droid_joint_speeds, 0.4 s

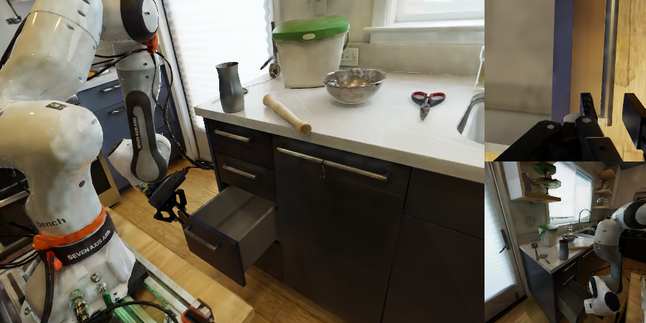R joints 23 48 9 -132 -108 151 47, 326 193 -304, 29 -25 -92, -96 -2 -30, 26. Camera -84 -563 374, 61 61 -51, 65 -75 -13

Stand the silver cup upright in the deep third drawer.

[-0.08, -0.55, 0.09, -0.27, 0.86, -0.02, -0.92, 0.70]
